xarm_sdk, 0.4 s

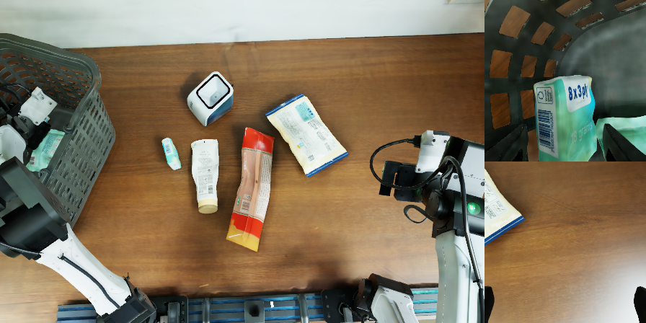R 245 -325 214, 54 -13 -83, -16 -99 4, 97. L 470 548 83, 55 23 -80, -42 -75 -51, 52. Camera 15 30 919, 36 -2 -93, -5 -100 0
right.set_servo_cartesian([244.8, -324.7, 214.3, 177.0, -33.8, -7.8])
right.set_gripper_position(850)
left.set_servo_cartesian([469.9, 547.6, 83.2, -147.4, -18.4, -40.9])
left.set_gripper_position(457)

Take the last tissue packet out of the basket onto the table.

right.set_servo_cartesian([245.1, -324.7, 214.1, 177.1, -33.7, -7.9])
left.set_servo_cartesian([459.6, 546.1, 63.9, -149.5, -16.7, -38.8])
left.set_gripper_position(461)
